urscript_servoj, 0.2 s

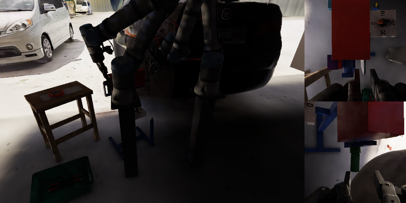R joints -34 -104 -150 14 87 -62, 368 24 637, 34 38 -86, 81 34 47, 36. L joints -20 -59 -150 -71 79 139, 230 357 676, 12 -22 -97, -92 -38 -3, 18. Camera -888 276 1096, 85 -18 -49, -20 -98 0
servoj([-0.6007, -1.8161, -2.6127, 0.2467, 1.5132, -1.0807]) # right
rq_move(149) # right
servoj([-0.3408, -1.0264, -2.6234, -1.2371, 1.3756, 2.4229]) # left
rq_move(203) # left

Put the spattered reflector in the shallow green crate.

rq_move(150) # right
servoj([-0.3584, -1.0624, -2.6607, -1.1632, 1.3706, 2.4050]) # left
